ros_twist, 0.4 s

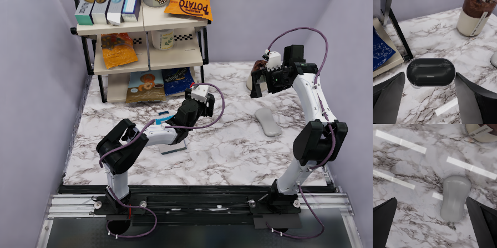R 425 -282 197, 52 30 -80, 38 -92 -9, 104. L 404 -40 168, 88 -46 -9, -46 -89 7, 69. Camera -184 54 959, 50 -1 -86, -1 -100 1

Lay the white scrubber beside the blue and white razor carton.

right_twist: {linear: {x: -0.015, y: -0.036, z: -0.088}, angular: {x: -0.17, y: 0.43, z: -0.10}}
right_gripper: {position: 0.104}
left_twist: {linear: {x: -0.028, y: 0.133, z: -0.060}, angular: {x: 0.16, y: 0.31, z: 0.31}}
left_gripper: {position: 0.028}
